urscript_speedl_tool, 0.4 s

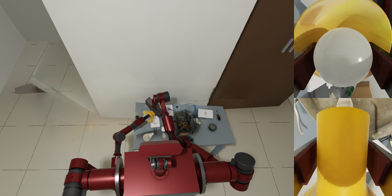R 25 1269 723, -2 98 20, 67 16 -73, 51. L -35 1256 670, 74 20 65, 39 -91 -16, 57. Camera 1382, -2 83 56, 100 3 0

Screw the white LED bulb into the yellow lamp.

speedl(in_tool([0.002, 0.000, -0.001, 0.00, 0.00, 0.00]), a=5) # right
rq_move(228) # right
speedl(in_tool([0.003, 0.000, -0.004, 0.00, 0.01, 1.18]), a=5) # left
rq_move(208) # left
